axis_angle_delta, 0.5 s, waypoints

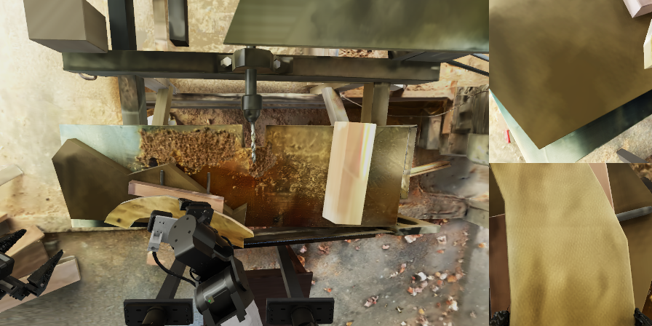R 364 113 104, 15 60 -79, 96 -29 -4, 61. L 317 406 174, 48 -33 -81, -51 -86 5, 93. Camera 579 -41 637, -17 -1 -99, 0 -100 1

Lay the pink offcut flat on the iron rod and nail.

right position: 0.0 0.5 -1.8; rotation: 0.00 -0.59 0.80 1.2; gripper: 4.4
left position: 0.1 0.4 1.4; rotation: 0.74 -0.66 0.17 2.6; gripper: 9.4
